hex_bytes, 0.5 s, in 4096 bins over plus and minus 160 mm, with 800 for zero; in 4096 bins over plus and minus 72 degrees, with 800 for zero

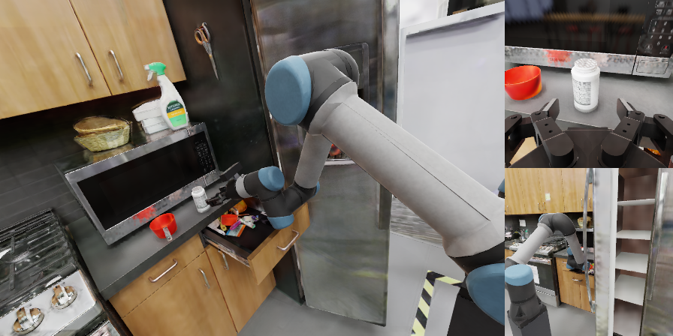R -229 404 730, -81 35 48, 51 0 86, 76. Camera 483, -8 40 91, 98 20 0

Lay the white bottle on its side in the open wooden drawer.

7FE7CFB508008008001BF
